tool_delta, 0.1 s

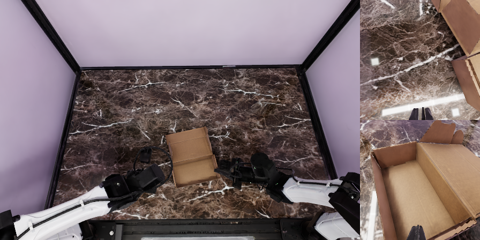R 140 845 173, -86 46 21, 23 -1 97, 2. L -121 811 152, 13 89 44, 99 -7 -14, 3. Camera 908, -1 91 42, 100 1 0

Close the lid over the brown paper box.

R497500500501497501499 L526509520469519532500
